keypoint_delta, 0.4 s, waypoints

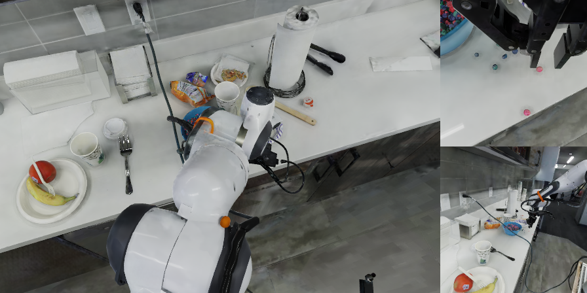R 99 981 462, 0 100 -1, 99 0 -17, 24. Camera 1037, 0 89 45, 100 0 0

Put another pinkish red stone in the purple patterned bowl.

R500545503505499502496500503
